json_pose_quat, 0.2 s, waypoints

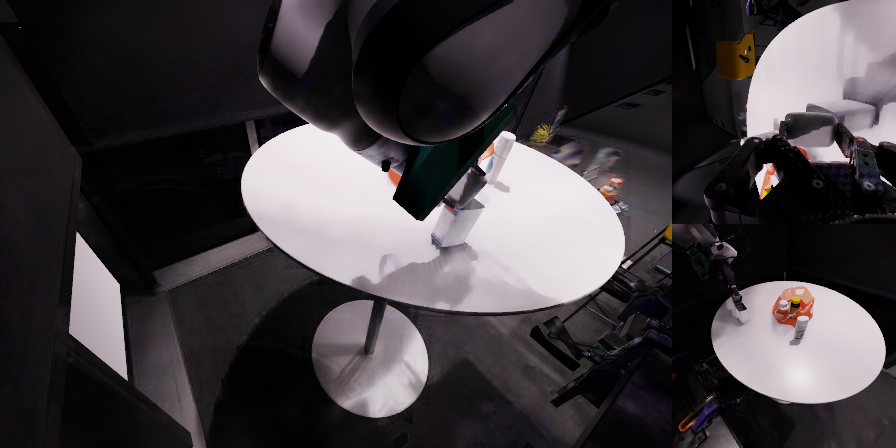R 491 148 119, -18 -80 -58, 13 56 -82, 59. Camera 294 520 332, 65 -44 -62, -54 -84 3
{"arm": {"position": [0.491, 0.148, 0.119], "rotation": [0.051, -0.100, -0.882, 0.457], "gripper": 0.059}}

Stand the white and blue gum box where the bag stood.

{"arm": {"position": [0.491, 0.148, 0.115], "rotation": [0.058, -0.111, -0.876, 0.465], "gripper": 0.020}}
